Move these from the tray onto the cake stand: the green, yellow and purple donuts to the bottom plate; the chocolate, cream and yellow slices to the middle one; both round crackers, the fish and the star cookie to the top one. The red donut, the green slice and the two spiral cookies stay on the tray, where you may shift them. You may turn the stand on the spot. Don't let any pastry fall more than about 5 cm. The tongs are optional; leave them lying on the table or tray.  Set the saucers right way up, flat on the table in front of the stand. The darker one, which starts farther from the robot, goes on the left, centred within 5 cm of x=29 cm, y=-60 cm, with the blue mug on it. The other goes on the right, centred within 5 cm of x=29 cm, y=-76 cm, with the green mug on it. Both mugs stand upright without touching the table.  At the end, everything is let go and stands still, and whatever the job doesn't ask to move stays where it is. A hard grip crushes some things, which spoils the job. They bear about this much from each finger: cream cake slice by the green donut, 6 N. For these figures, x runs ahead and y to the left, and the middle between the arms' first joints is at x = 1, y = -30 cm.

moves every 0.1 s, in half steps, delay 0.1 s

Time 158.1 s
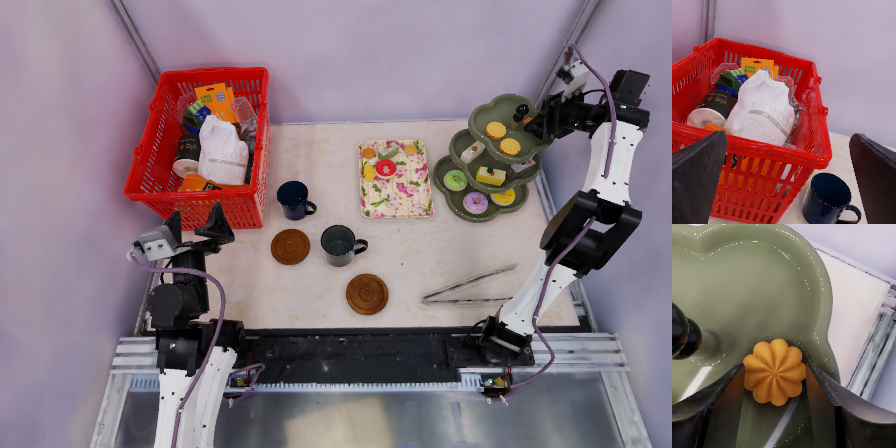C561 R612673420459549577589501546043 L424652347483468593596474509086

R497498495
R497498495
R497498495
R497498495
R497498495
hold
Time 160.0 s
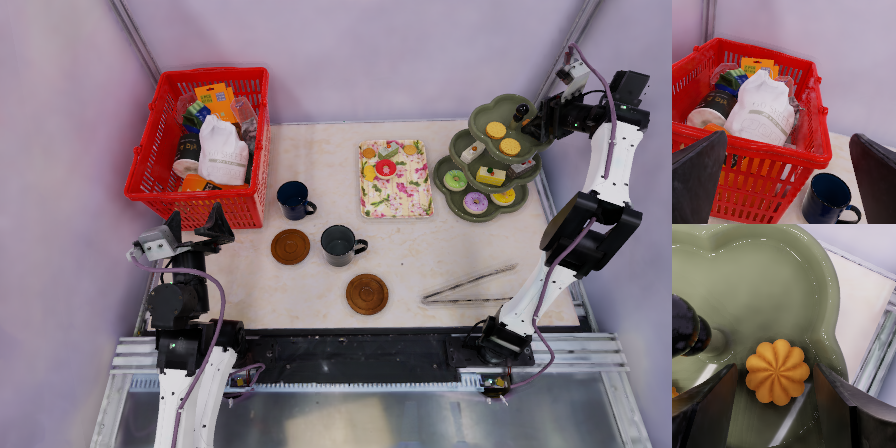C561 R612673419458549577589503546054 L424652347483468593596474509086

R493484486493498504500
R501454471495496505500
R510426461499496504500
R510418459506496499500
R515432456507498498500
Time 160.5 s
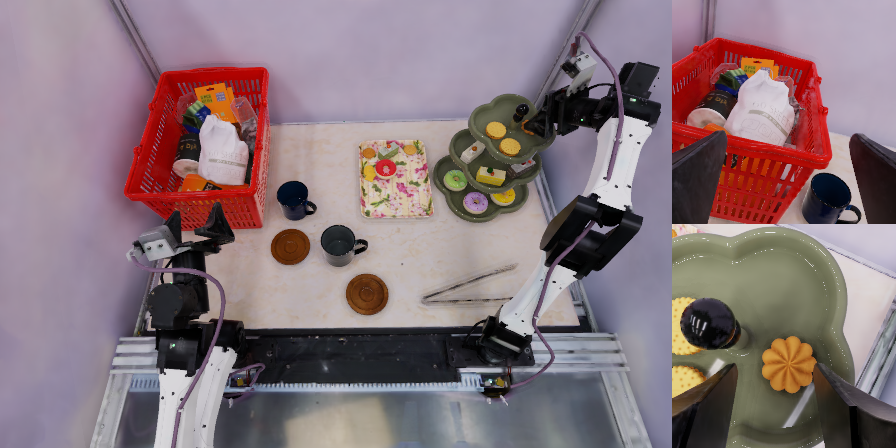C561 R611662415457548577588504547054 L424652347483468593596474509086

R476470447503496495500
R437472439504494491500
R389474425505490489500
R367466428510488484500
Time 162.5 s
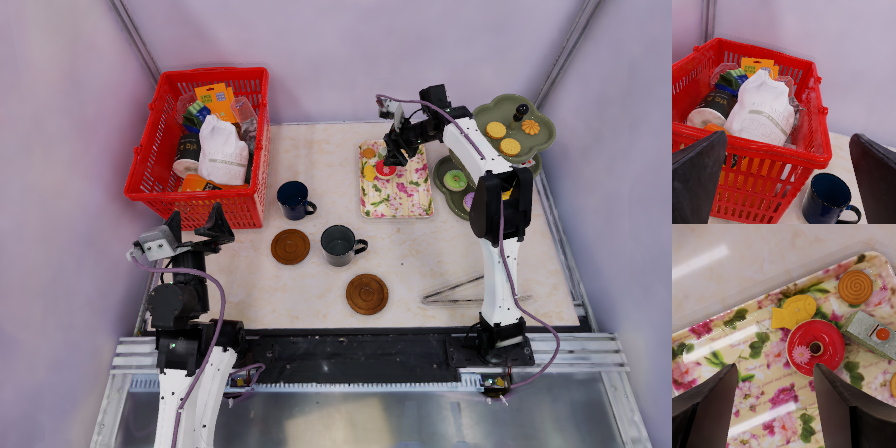C561 R522711424428565525537506593054 L424652347483468593596474509086

R472574540504488491500
R483546535508492492500
R492522523508494494500
R498510518507496496500
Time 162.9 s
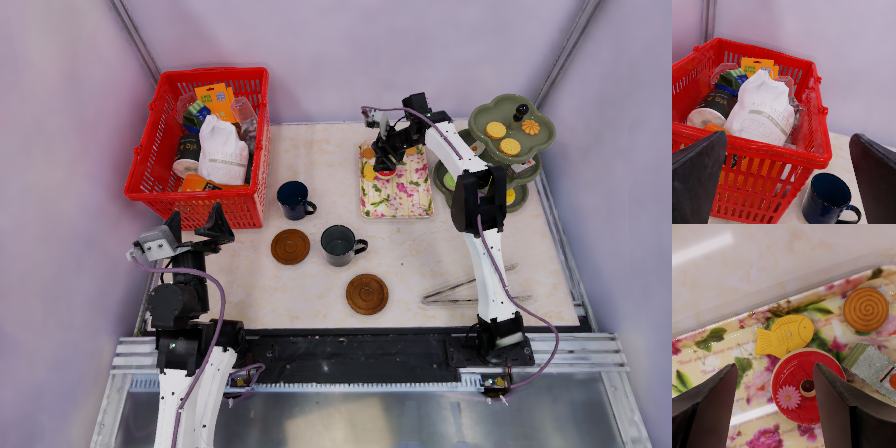C561 R518720428429567521534506594054 L424652347483468593596474509086

R499508512507496496500
R500514510505496495500
R500514510505496495500
R500514510505498495500
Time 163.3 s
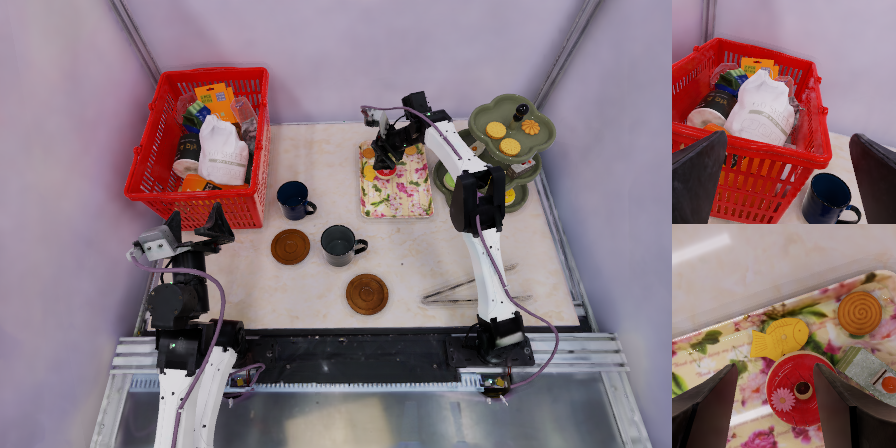C561 R518720429429567522533505594054 L424652347483468593596474509086

R500514508503498495500
R501512504
R499506504
hold
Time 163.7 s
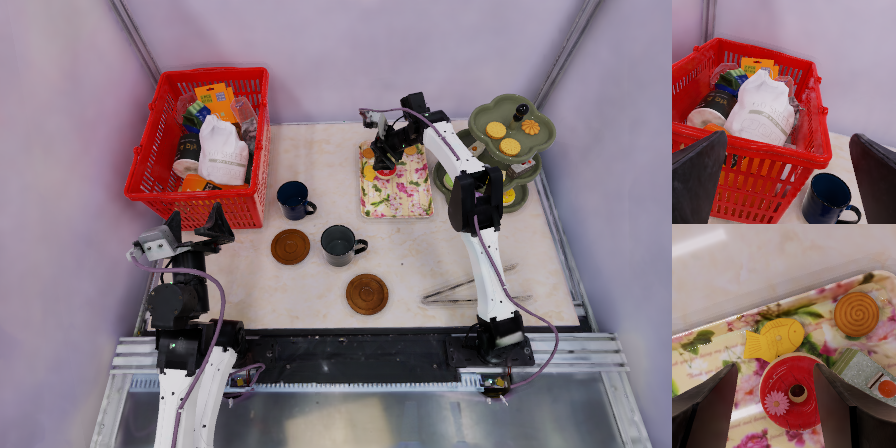C561 R518722430430568522532503595054 L424652347483468593596474509086

hold
R500496500
hold
hold
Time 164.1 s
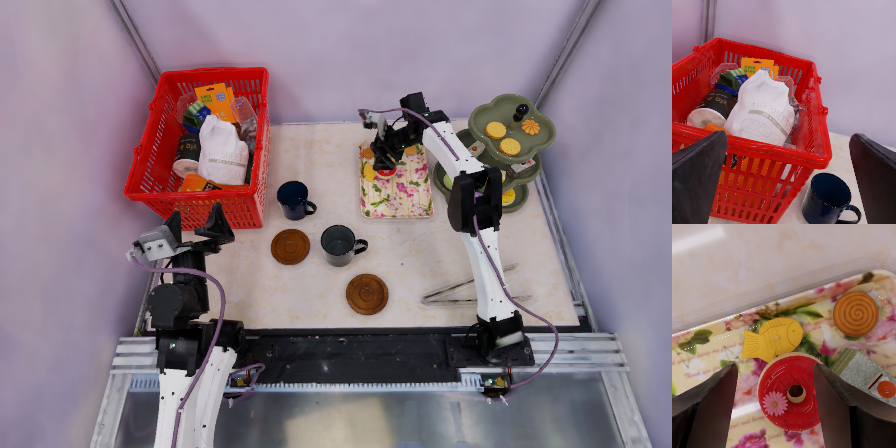C561 R518722430430568522532502595054 L424652347483468593596474509086

R492502508503502503514
R484508517505504503514
R469532519507504504511
R458556519505504505500
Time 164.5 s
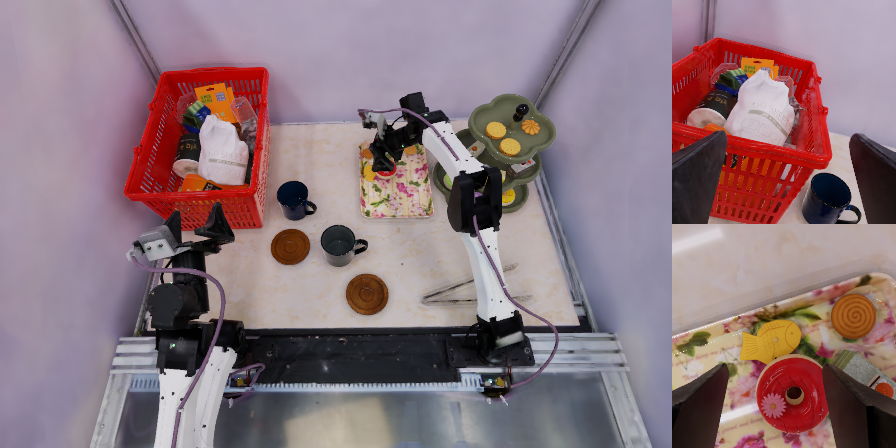C561 R517721431430567524532500595067 L424652347483468593596474509086

R465576510500504502500
R477586503494504499500
R492572498494504499500
R500554498494504499500
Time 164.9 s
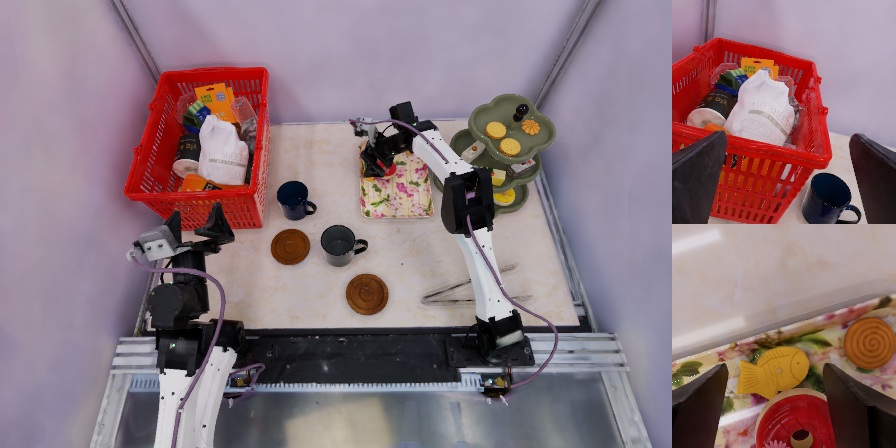C561 R512732431430568522531501595067 L424652347483468593596474509086

R502532500
R501518504
R501514504
R501514502
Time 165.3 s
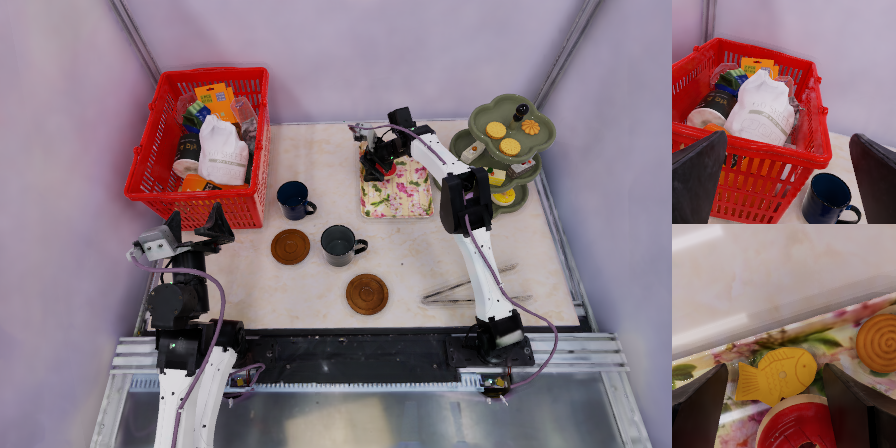C561 R512734430430568522531501595067 L424652347483468593596474509086

R501514502
R501514502
R502514500
R502512500
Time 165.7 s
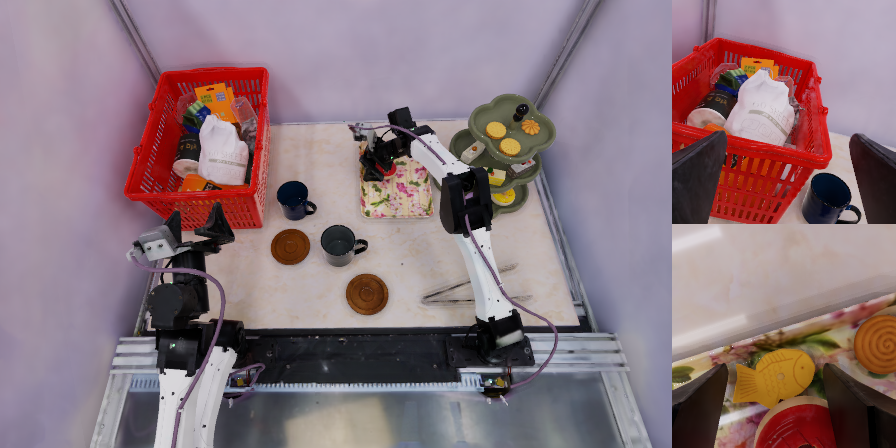C561 R512735431430568523532501595067 L424652347483468593596474509086

R502508499
R502506499
R502502499
hold
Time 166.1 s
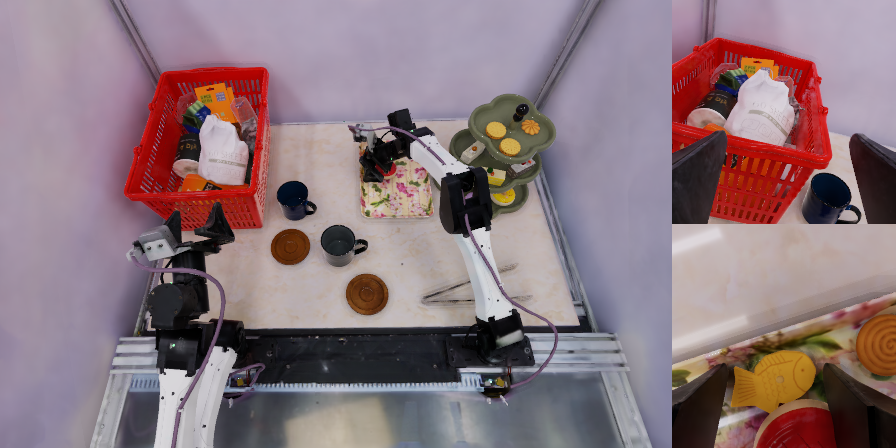C561 R512736431430568523533502594067 L424652347483468593596474509086

R502502499
R502502499
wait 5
R500502498500500500479
R500502502500500500479
R500502500500500500485
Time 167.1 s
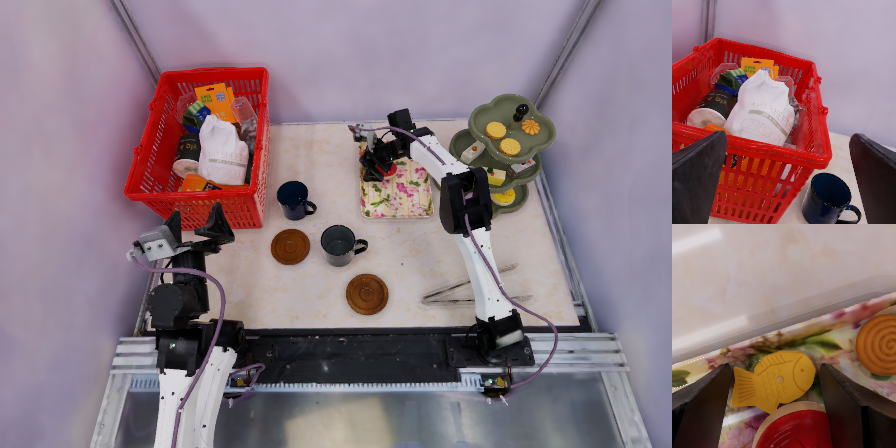C561 R512736431430568523533502594056 L424652347483468593596474509086

R500500502500500500491
R500500502500500500491
R500500500500500500491
hold
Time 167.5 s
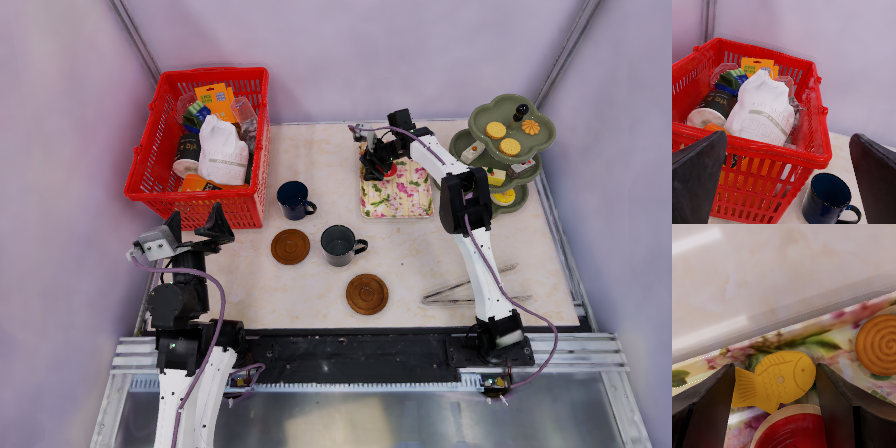C561 R512736431430568523533502594056 L424652347483468593596474509086

hold
R498490500499500504490
R497480497
R493458496500500508490
R489434495501500513490
R491428496501500513490
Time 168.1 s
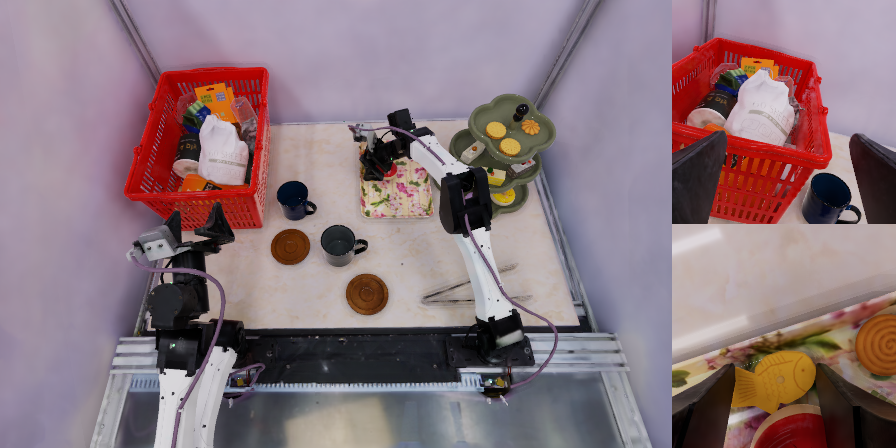C561 R512736431430568523533502594056 L424652347483468593596474509086

R490422498503498513490
R488422497505498512490
R488422497507496512490
R487424501510496511490
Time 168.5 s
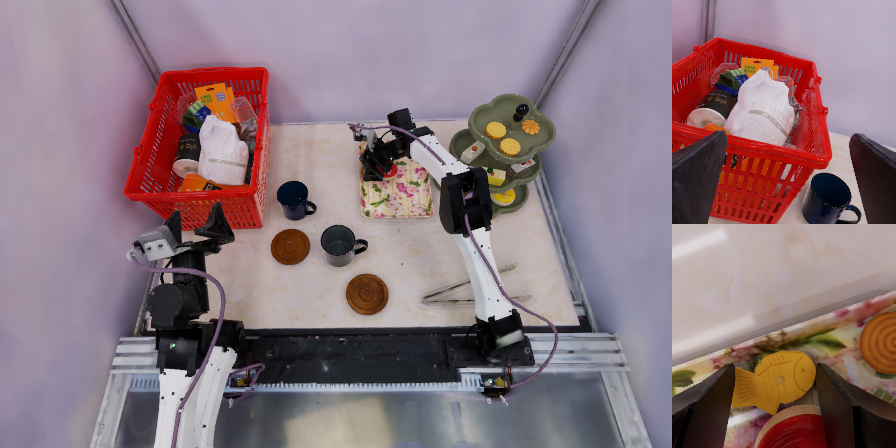C561 R512735430430568522534505594056 L424652347483468593596474509086

R487424501510496511490
R487424501510496511490
R489424502510496511490
R489426503510496511490
R490434506512496509490
